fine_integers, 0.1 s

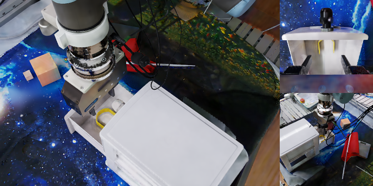R 549 67 111, 0 8 -100, -100 5 1, 60. Camera 775 327 754, -41 -28 -87, -61 79 4
54871,6688,11140,-21323,22320,914,6018

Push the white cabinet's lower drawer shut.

54709,4693,11303,-20886,21858,1747,6024
